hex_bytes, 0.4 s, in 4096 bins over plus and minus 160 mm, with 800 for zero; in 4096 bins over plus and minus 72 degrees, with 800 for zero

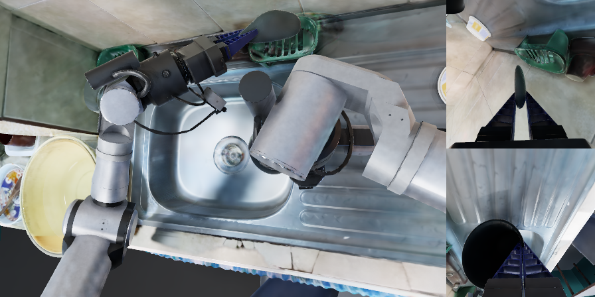R -111 610 34, -11 99 -10, 10 -9 -99, 4. L -196 552 282, 79 42 44, -61 56 56, 21. Camera 696, -42 90 10, 91 42 0

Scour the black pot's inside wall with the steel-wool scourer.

9957D28857CF62D7CBFFF86282A86380080B7F5FFF
